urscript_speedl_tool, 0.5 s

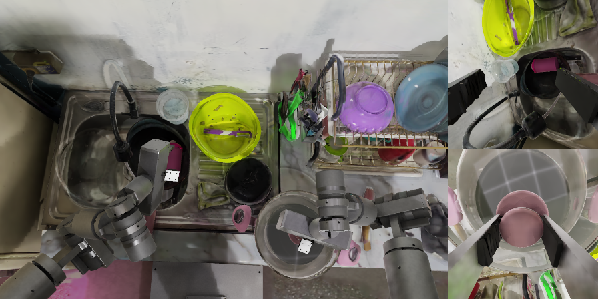R 216 1015 37, -1 100 -1, -94 0 33, 39. L -156 950 224, 16 85 50, -19 52 -83, 77. Camera 1362, 0 96 26, 100 0 0

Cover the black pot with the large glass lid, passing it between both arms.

speedl(in_tool([0.002, 0.002, 0.001, 0.00, 0.00, 0.00]), a=5) # right
rq_move(255) # right
speedl(in_tool([-0.055, 0.089, 0.140, 0.04, -0.34, -0.99]), a=5) # left
rq_move(34) # left
